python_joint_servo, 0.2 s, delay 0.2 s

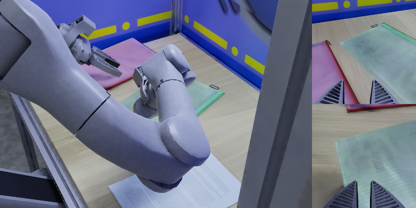R joints -8 -42 -71 -120 16 -53 44, 350 80 24, -5 53 -85, 99 11 1, 23. L joints 101 15 -29 -145 -14 47 -27, 372 313 77, 74 -20 -64, -26 -96 0, 48. Camera -5 -750 788, 35 71 -61, 90 -44 0
right.servo_j([-0.136, -0.726, -1.244, -2.093, 0.271, -0.924, 0.775])
right.gripper.move(0.023)
left.servo_j([1.759, 0.255, -0.503, -2.539, -0.246, 0.813, -0.466])
left.gripper.move(0.048)

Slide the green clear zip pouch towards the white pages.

right.servo_j([-0.240, -0.780, -1.212, -2.247, 0.247, -1.006, 0.736])
right.gripper.move(0.024)
